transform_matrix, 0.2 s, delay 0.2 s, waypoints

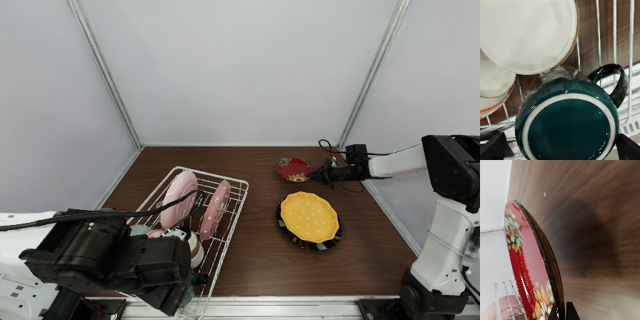R 446 -294 57, 46 71 -54, -27 -46 -84, 5. L 46 170 117, 17 -10 -98, -41 -91 2, 92. Camera -87 6 582, 77 0 -63, 0 -100 0
right matrix: 0.847 -0.271 0.457 0.446 -0.531 -0.463 0.709 -0.294 0.019 -0.844 -0.536 0.057; gripper: 0.005
left matrix: 0.897 -0.407 0.171 0.046 -0.396 -0.913 -0.096 0.170 0.195 0.019 -0.981 0.117; gripper: 0.092

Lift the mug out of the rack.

right matrix: 0.847 -0.274 0.456 0.445 -0.532 -0.466 0.707 -0.294 0.019 -0.841 -0.540 0.057; gripper: 0.000
left matrix: 0.892 -0.413 0.184 0.057 -0.403 -0.911 -0.089 0.168 0.204 0.005 -0.979 0.082; gripper: 0.093
